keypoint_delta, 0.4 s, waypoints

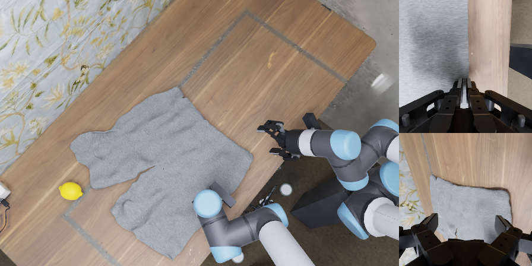R 211 1222 329, -62 75 25, 51 62 -60, 85. L 31 1376 107, 3 100 -4, 71 -5 -70, 5. Camera 1412, 0 96 28, 100 0 0

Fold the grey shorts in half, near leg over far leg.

R500500500498497503502503497 L467458539542479451551491442
